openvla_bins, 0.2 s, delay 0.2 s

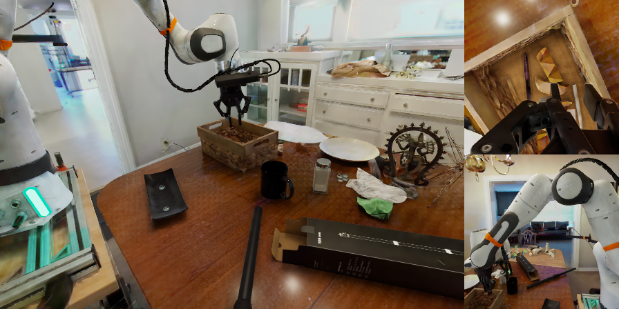R 12 -118 843, 14 91 39, -97 19 -12, 32. Camera 454, -6 -89 -46

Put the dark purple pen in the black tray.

137 143 139 128 125 126 90
